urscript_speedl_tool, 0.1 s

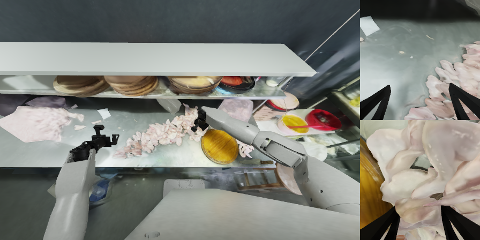R 180 772 390, 6 99 -8, -68 10 73, 58. L -460 639 261, -1 71 71, 100 1 0, 89. Base. Head 0 58. Camera 821, 1 85 52, 100 -1 0

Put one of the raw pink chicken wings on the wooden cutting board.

speedl(in_tool([-0.012, -0.039, -0.006, 0.04, -0.01, -0.02]), a=5) # right
rq_move(110) # right
speedl(in_tool([0.000, 0.000, 0.000, 0.00, 0.00, 0.00]), a=5) # left
rq_move(2) # left
set_base([0.000, 0.000, 0.00])
set_head([0.00, 0.00])
